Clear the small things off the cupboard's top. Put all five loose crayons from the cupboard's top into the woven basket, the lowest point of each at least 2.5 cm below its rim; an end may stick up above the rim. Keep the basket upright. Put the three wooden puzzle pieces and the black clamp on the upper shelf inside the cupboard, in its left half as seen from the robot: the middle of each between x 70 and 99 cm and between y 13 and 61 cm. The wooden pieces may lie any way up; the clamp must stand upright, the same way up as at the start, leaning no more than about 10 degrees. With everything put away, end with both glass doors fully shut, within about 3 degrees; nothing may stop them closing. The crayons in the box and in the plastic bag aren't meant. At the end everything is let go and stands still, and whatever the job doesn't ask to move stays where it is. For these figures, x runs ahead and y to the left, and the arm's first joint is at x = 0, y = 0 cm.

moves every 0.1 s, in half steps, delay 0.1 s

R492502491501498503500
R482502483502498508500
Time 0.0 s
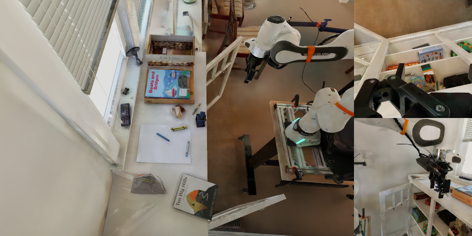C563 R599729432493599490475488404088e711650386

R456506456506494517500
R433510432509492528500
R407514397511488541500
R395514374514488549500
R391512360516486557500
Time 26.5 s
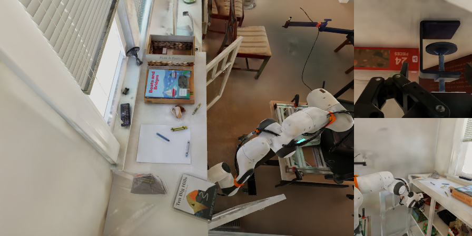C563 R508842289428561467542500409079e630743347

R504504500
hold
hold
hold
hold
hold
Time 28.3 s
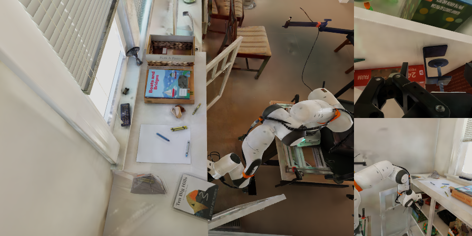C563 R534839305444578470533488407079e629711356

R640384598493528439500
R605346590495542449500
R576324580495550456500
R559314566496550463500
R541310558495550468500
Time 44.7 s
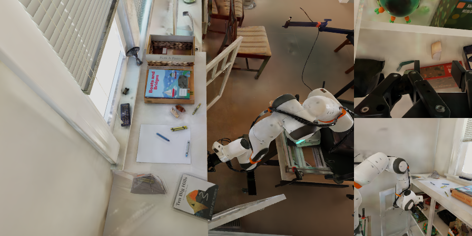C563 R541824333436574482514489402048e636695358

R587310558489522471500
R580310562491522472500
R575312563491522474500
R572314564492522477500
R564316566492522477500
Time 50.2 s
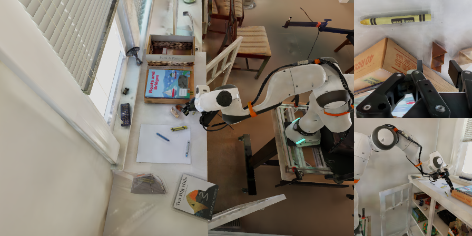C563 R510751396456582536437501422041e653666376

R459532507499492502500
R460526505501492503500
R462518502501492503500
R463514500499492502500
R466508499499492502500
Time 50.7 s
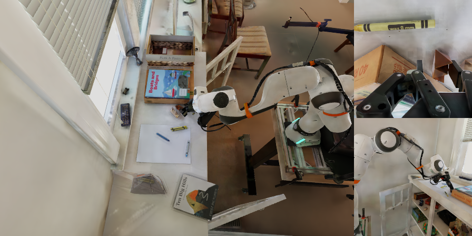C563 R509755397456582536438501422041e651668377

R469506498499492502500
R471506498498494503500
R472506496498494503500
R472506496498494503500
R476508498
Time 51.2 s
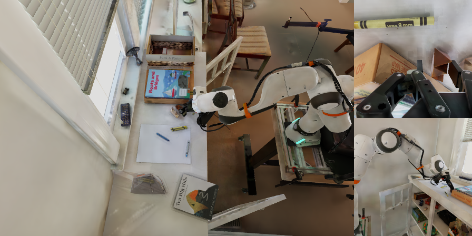C563 R507755397455582535439501421041e650669377

R482506499
R488502500
R495498502
R502496501
R503496502
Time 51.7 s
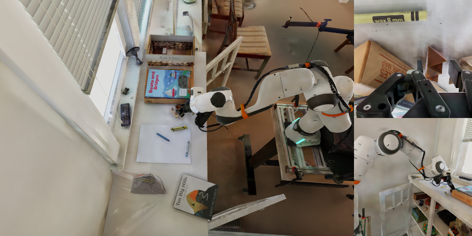C563 R504756397454582534440500420041e648671376

R504498500
R505498498
R505500498
R505500498
R505500498
R506500497
R505500498
R505500498
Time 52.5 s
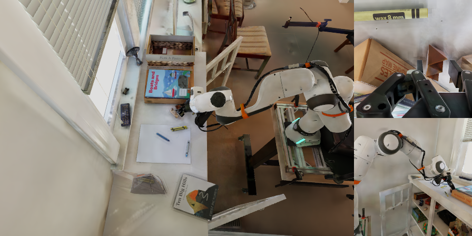C563 R504756397454582534440500420041e648671376

R505500498
R506500501
R506500501
R504500500
R505500498
R505500498
R504498498
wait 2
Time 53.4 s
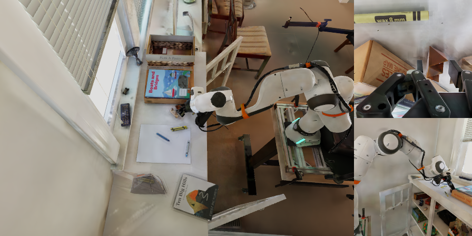C563 R505756397454582534440500420041e648671376

R500500500500500500460
R500502500500500500460
R500502500500500500461
R500500500500500500471
R498500499500500500479
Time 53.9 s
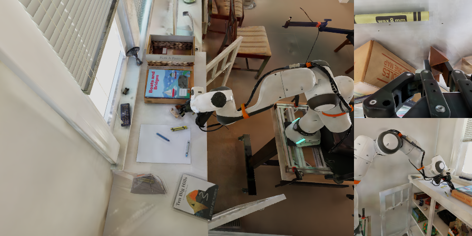C563 R505756397454582534440500420021e649670376

R498500499500500500479
R500488500500500500479
R501476498
R519448488498498499490
R536426477497494498490
R581430450491484492490
R627444427486476488490
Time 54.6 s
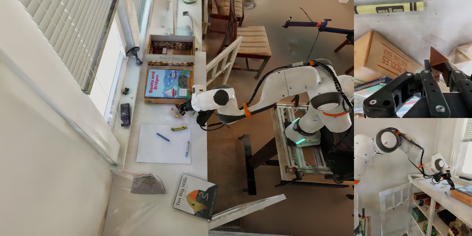C563 R506748394452582531442497419021e654666377

R660460412483470486490
R679470404481466485490
R685476400480464486490
R683478399479462488490
R676496397478458490490
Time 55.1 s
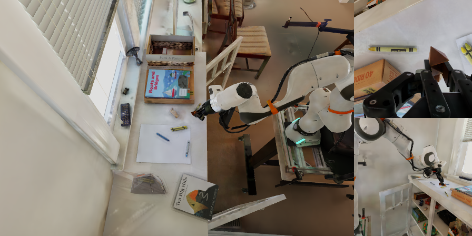C563 R533742376455589512457490410021e675655380

R667514397475456491490
R641552398480458498490
R618582401486460504490
R579618414497466510490
R549642422504472514490
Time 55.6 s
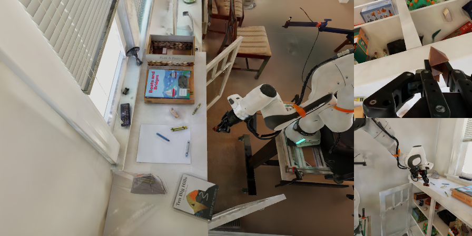C563 R559752356458590489480479404021e690651381

R513658436507476516490
R485668445509478517490
R463676451509480517490
R450680454510482515490
R444684452510482515490
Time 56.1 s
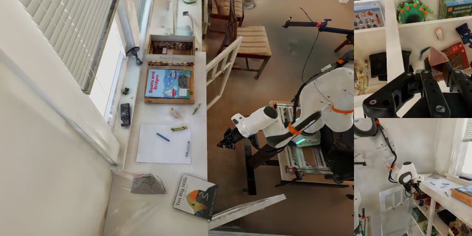C563 R564781346451586487495482402021e676656375

R437684453508482514490
R424684452507480516490
R411684450506480517490
R393682449507482520490
R381680446509482521490
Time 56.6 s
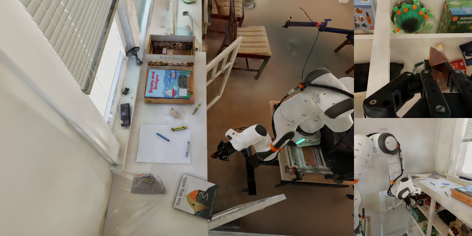C563 R558812339446583487506488401021e649675364

R358666447510486524490
R338652449510488527490
R321626458512492527490
R313606465512494527490
R329588470510494527490
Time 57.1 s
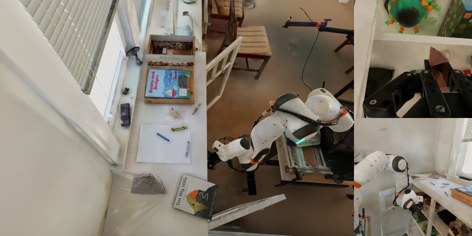C563 R536835334437577489512495401021e632703354

R349580470509494521490
R380576473506494515490
R401570476505496507490
R426560481502496504490
R443550484
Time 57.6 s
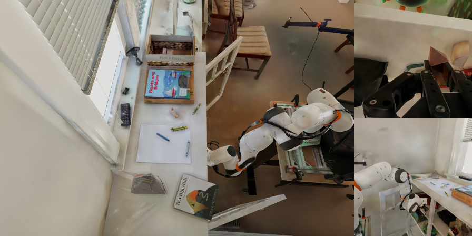C563 R517845331430571490514499401021e628723351

R460538486
R469534489
R479528493
R482524495
R486522497
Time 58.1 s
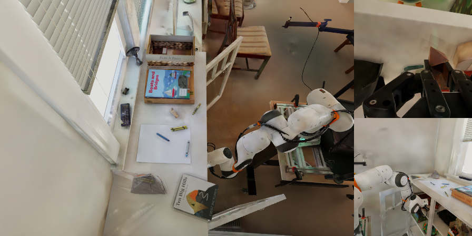C563 R513847329429570489515499401021e627729350

R488522498
R489522499
R492522498
R492518498
R493512501
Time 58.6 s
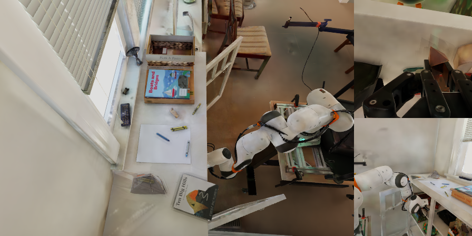C563 R512849329430571489515500401021e627731351

R493506501
R496502500
hold
hold
R504498498
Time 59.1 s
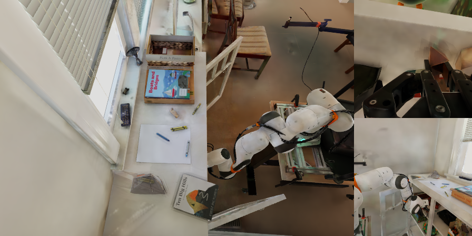C563 R511850329430571489515500401021e627733351

R505498498
R505498498
R504498500
R504498500
R503498502
R503498502
R503498502
R503498502
R503498502
R503498502
R503498502
R503498499
R503496499500500500518
R503496499500500500518
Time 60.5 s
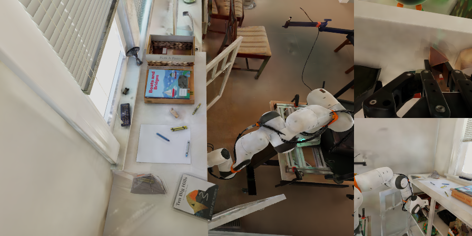C563 R511850329430571489515500401021e627733351

R502496501500500500518
R500498500502500501511
hold
hold
hold
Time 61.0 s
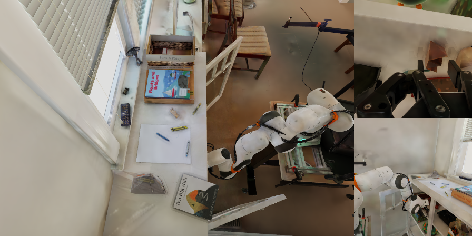C563 R511850329431571489515500401039e627732351

hold
R507492499
R515484502
R537462507
R558440512
R596422518494502494500
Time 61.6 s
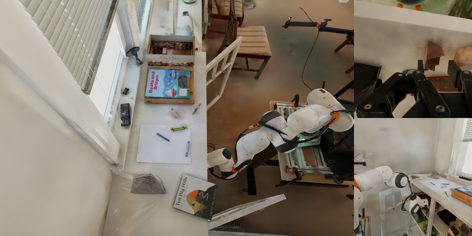C563 R514847329430570490515500401039e628726351

R628412522488502489500
R656408524480504482500
R673406527476502477500
R668392536473502475500
R658376541471504474500
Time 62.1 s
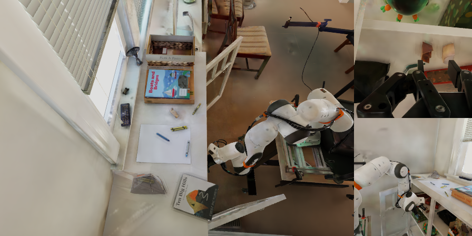C563 R537834333435575485513491401039e631704357

R630354551474510476500
R607336554477518476500
R582326554483526477500
R567322552486530476500
R549318551488532477500
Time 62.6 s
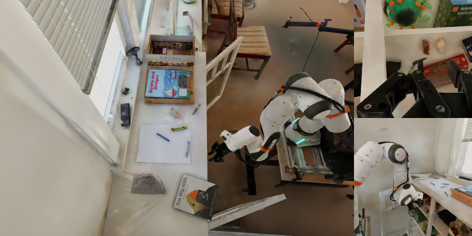C563 R554809342443580482502480402039e646675371

R537316556490534478500
R524316559490536481500
R516316562491536483500
R501318563489538482500
R488322562489538482500
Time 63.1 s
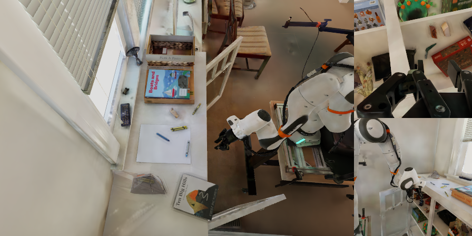C563 R559778352450586489481477405039e674656376

R461332570494540483500
R429340577495542484500
R390364585509548492500
R360386593522552498500
R331420595530552503500
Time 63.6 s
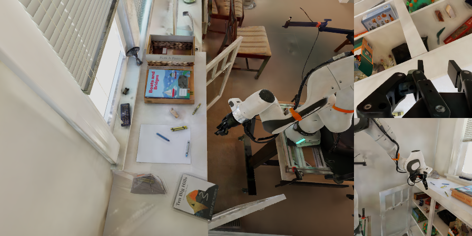C563 R552750363457590499459479411039e686652380

R313448591532552504500
R294474588532550504500
R285490587531548506500
R292498580530544508500
R305500571529540510500
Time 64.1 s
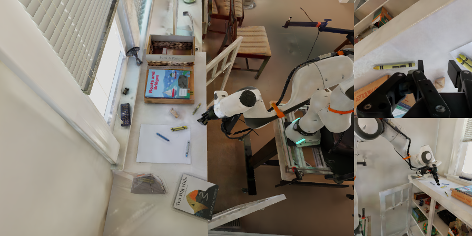C563 R527744377459588524438493422039e669658378

R337498557525534509500
R366492546520528509500
R396488538518522508500
R418484534516518509500
R436484528514516508500
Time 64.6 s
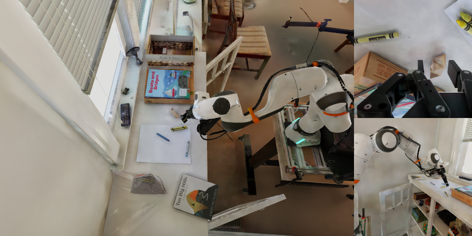C563 R509746382463585536430499429039e651668374

R448484526511514509500
R458486525509512508500
R464486523509510508500
R468488523509510508500
R471490523508510507500
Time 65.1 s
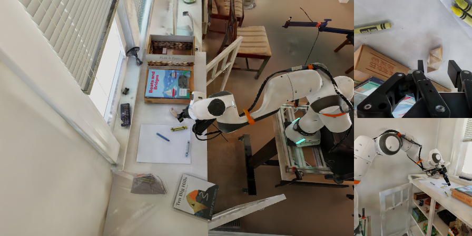C563 R506745383463585538429500430039e648671373

R472490521508510507500
R472490521508510507500
R472490516508508507500
R476490510506506506500
R485490503
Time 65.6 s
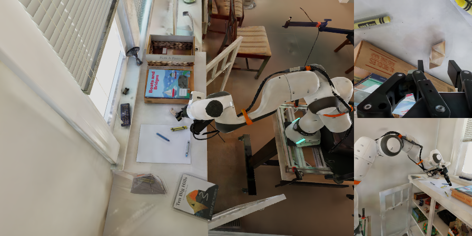C563 R503745386463583542426501433039e646673373

R493490501
R500492500
R504496500
R504498500
R507502499
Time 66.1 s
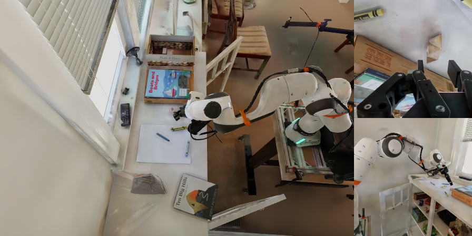C563 R502743386462582543425500434039e645674372

R507502499
R507502499
R507502499
R507502499
R507502499
R505500498
R505500498
R504498500
R504498500
R503498499
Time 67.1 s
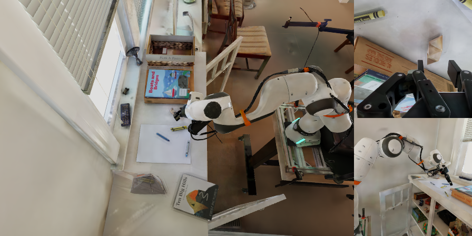C563 R502744386462582543425501434039e645674372

hold
hold
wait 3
R492508502
R487516506499498502500
R477530512499496502500
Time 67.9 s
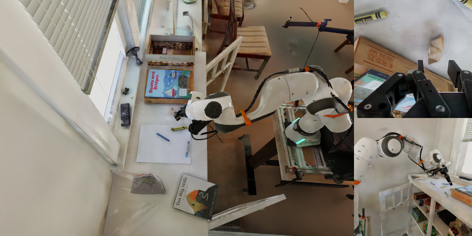C563 R503744386463582543425501434039e645674373

R466542515
R459548520
R456550521
R454546520
R454540520
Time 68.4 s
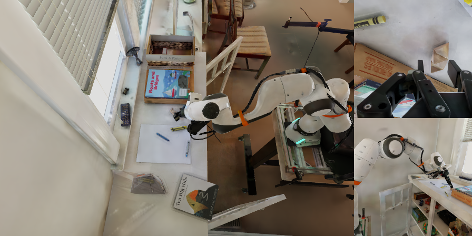C563 R501751389463582543425502433039e643676373

R454530516
R458528513
R462530511
R465530510
R467530509
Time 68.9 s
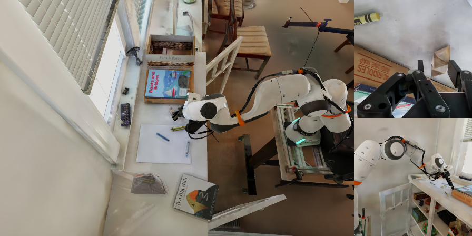C563 R499752390462582543426501433039e642678373

R469530510
R469530510
R472530509
R472530509
R472530509
R472530509
R472530509
R468526507498496499511
R464522503498494499511
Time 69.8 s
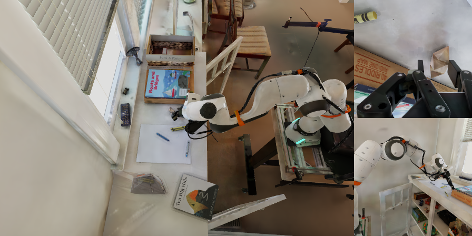C563 R498752390462582543426500433041e641679373

R458528506497492498509
R450528506497490498500
R448530510496490500500
R447532512495492502500
R451532509493494501500
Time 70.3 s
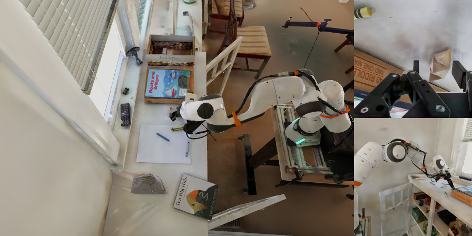C563 R496756392462582544427503431050e638682374

R455528507493494501500
R460522502493494501500
R465524501495496502500
R469524498495496502500
R472524496493496501500
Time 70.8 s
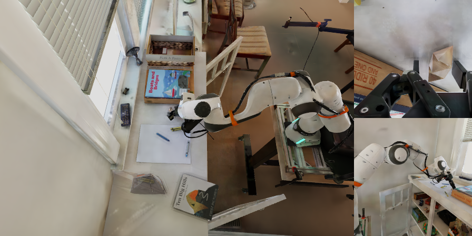C563 R493757394461582543428502431050e636684375

R474524497493496501500
R474524497493496501500
R474524497493496501500
R477524496495496502500
R480522495
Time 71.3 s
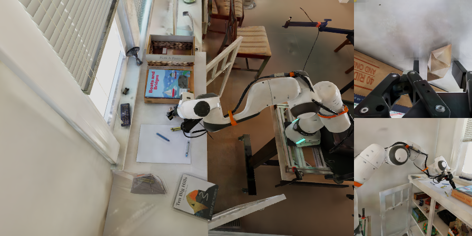C563 R492757394461582542428501431050e636685375

R484522496
R489522496
R491522495
R491522495
R491522495
R498508496497498498460
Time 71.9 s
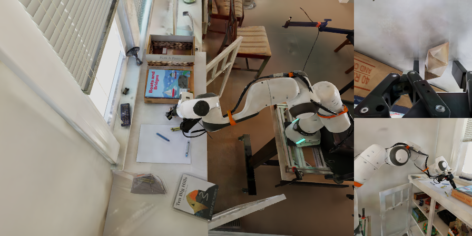C563 R491757394460582541428500430050e635686375

R503492495497498498460
R505492496498498496460
R507496499499498497462
R507496499499500497472
R507498499499500497479
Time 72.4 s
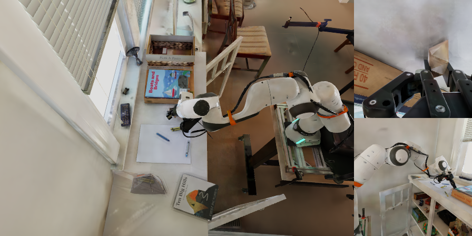C563 R491757393459582541429500430022e635686375

R507498499499500497479
R507498499499500497479
R507498499
R507498499
R507498499
R507498499
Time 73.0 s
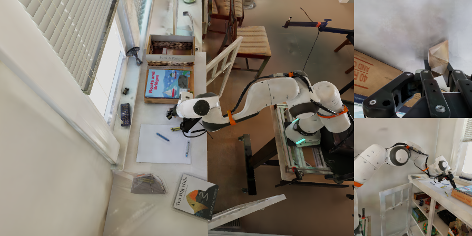C563 R491757393460582540429500429022e635686375

R507498499
R505498498
R504498500
hold
hold
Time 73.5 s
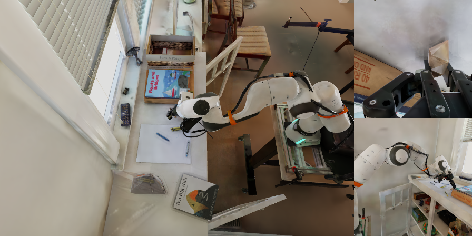C563 R491757393461583540429501430022e636685375

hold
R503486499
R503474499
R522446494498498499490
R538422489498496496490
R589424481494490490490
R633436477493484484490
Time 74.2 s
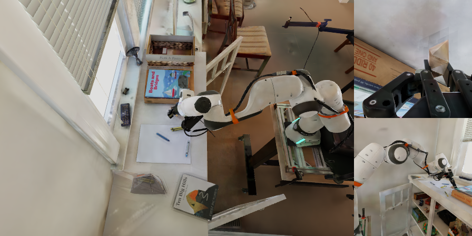C563 R495749392461584539430501428020e641679376

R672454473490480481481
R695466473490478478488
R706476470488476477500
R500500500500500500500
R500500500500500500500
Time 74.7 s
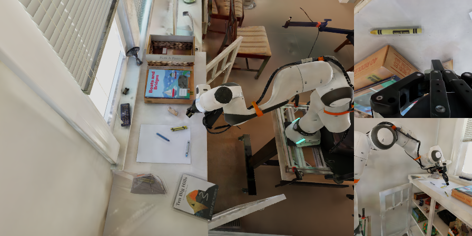C563 R522741386469590529440505420000e657664377

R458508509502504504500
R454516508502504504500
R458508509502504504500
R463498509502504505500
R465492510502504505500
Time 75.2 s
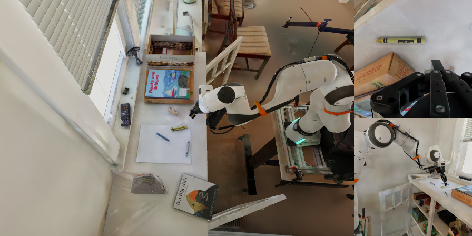C563 R521743386469590530440506420000e658663377

R467492509502504505500
R472494509502504505500
R479498509
R487500506
R495500502
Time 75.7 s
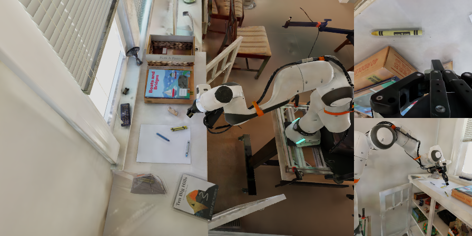C563 R517743387468590530439505421000e656664377

hold
hold
R503498499
R503498499
R493498501502498504540
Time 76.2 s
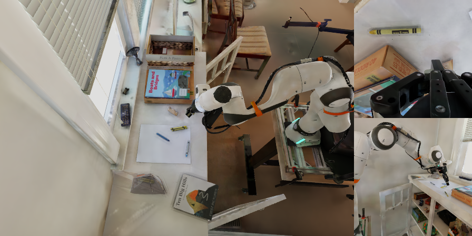C563 R516743387468590530438504421000e655665377

R483500502504498505540
R455502507506496510540
R428504510506494517538
R420508512507494520529
R423512514509494521520
